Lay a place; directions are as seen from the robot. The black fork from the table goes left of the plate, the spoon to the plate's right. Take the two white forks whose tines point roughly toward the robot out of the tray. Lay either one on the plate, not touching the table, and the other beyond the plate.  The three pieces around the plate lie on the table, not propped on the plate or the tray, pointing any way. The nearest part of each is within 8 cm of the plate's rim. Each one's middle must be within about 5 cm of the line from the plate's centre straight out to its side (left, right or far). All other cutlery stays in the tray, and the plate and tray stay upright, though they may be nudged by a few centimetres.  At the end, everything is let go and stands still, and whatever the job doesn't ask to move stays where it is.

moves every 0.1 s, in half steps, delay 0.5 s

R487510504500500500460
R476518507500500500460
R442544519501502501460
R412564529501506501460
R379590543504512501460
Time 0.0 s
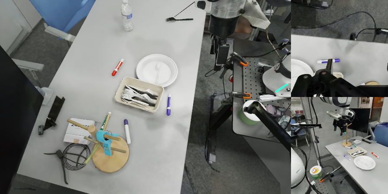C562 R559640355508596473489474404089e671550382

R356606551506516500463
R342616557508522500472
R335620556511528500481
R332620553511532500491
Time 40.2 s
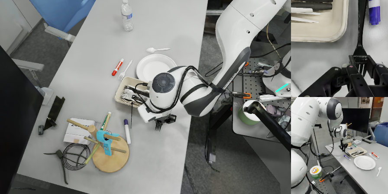C562 R515719332502600502596498472025e601584374

R483530492
R483524492
R483518492
R484516490
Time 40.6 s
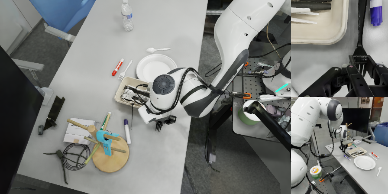C562 R515721332502600502596499472025e600586373

R484514490
R487514493
R491512494
R494506497
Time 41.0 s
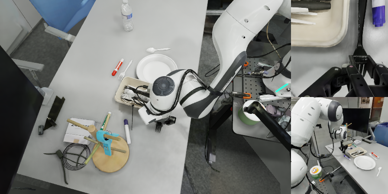C562 R515723332502600502596498472025e599587373

hold
hold
hold
hold
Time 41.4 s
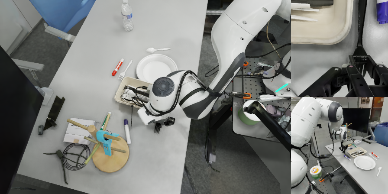C562 R514725331500600501596500472025e598588373

hold
hold
hold
hold
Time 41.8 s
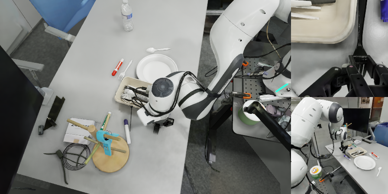C562 R513725331500600500596500472025e598589373

hold
hold
R503498503500500500515
R503498503500500500515
R503498503500500500515
R503498503500500500508
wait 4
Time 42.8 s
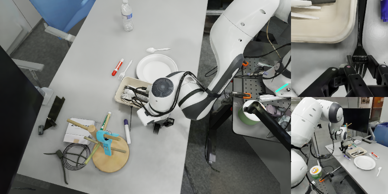C562 R513725331500600500596500472040e598589373

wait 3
R503484500
R500472500
R500440500
R501410501
R497396525500508497481
R494392545501514496481
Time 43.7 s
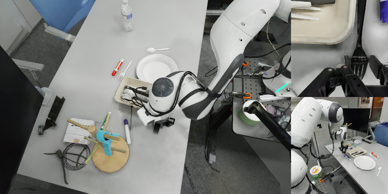C562 R513725331500600501596500472040e598588373

R492422562507546499484
R489454571513576501494
R490486566517598506500
R490504558521610507500
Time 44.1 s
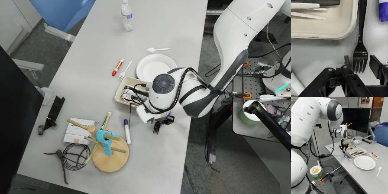C562 R511716332498600502596503472036e601584374

R487510552524614507500
R482508550527614507500
R473506550528616508500
R465510550527616510500
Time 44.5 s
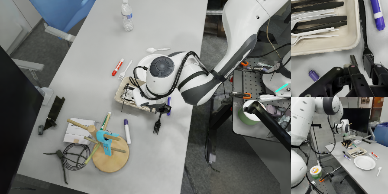C562 R508704344497600508583507444020e606578374

R462516550527616510500
R461522548527616510500
R459526552523602506500
R456528555518588504500
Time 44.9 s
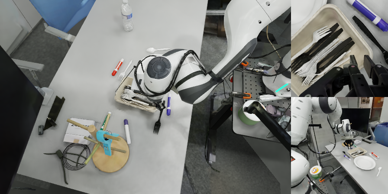C562 R508704354501598522537520409020e606579369

R463538543511556503500
R473548527506532500500
R484544504500514497500
R491536489497508494500
